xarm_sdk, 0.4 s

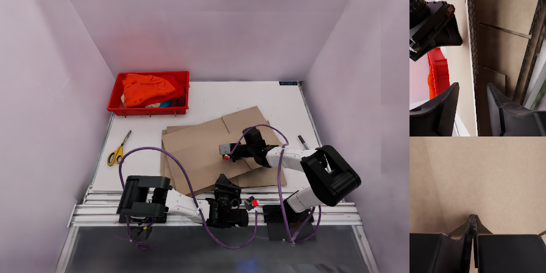R 269 -52 44, 20 81 -55, 89 9 45, 0. L 125 -38 68, 86 -33 -38, -44 -10 -89, 40. Camera -122 25 855, 51 2 -86, 0 -100 -2
right.set_servo_cartesian([269.1, -52.5, 44.2, 140.9, -44.8, 125.4])
right.set_gripper_position(0)
left.set_servo_cartesian([125.2, -37.8, 68.0, -113.2, -13.6, -105.3])
left.set_gripper_position(418)

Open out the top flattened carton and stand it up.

right.set_servo_cartesian([261.5, -55.5, 37.4, 144.1, -45.7, 123.2])
left.set_servo_cartesian([140.7, -22.2, 90.1, -113.3, -14.5, -102.8])
